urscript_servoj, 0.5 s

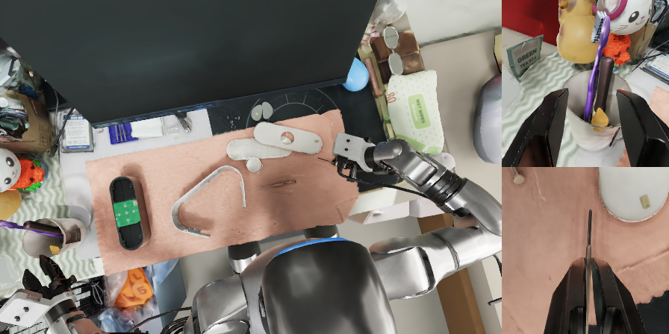R joints -11 -75 22 -25 42 41 39, 184 -170 35, 10 49 -87, 86 -47 -17, 5. L joints 36 40 73 -3 -54 32 -19, 109 502 163, 79 52 -32, 55 -83 2, 36. Camera 165 55 750, 8 -2 -100, -22 -98 0
servoj([-0.1972, -1.3107, 0.3785, -0.4418, 0.7325, 0.7069, 0.6842]) # right
rq_move(240) # right
servoj([0.6223, 0.7061, 1.2756, -0.0495, -0.9417, 0.5575, -0.3316]) # left
rq_move(144) # left

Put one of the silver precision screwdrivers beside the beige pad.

servoj([0.1690, -1.3127, 0.0883, -0.0708, 0.6187, 0.3140, 0.7729]) # right
rq_move(255) # right
servoj([0.6644, 0.6548, 1.3320, -0.1551, -0.9822, 0.6015, -0.3088]) # left
rq_move(141) # left
